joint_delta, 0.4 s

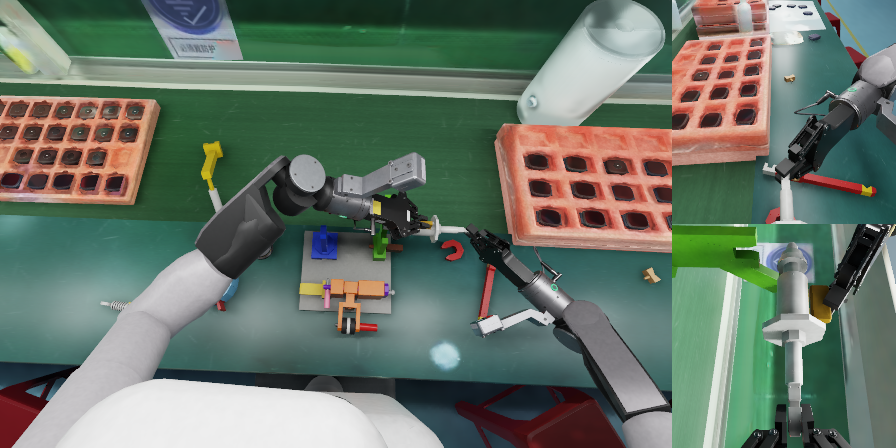R joints -34 63 -2 -89 -58 -35 -46, 371 -292 173, 71 70 1, 0 -1 100, 10. L joints -35 10 48 -93 -8 42 -53, 372 -187 209, -1 -85 -53, -100 0 1, 7. Camera 142 -32 841, 33 1 -94, 4 -100 0

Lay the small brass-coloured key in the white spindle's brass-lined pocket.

R500500500500500500500490 L505502501505501491501493
